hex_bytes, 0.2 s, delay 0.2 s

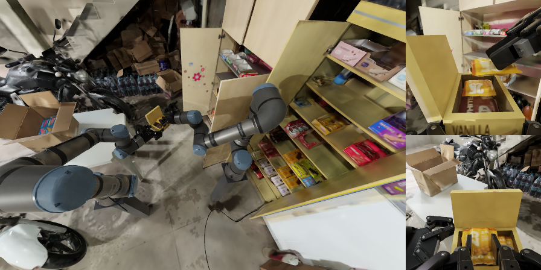R -212 709 642, -74 56 39, 49 3 87, 30. L -243 783 634, 49 22 84, 87 0 -50, 79. Camera 1188, 8 80 60, 100 -10 0

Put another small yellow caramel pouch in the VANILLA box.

7FD80A800800800800CCB8008008008008008004D1
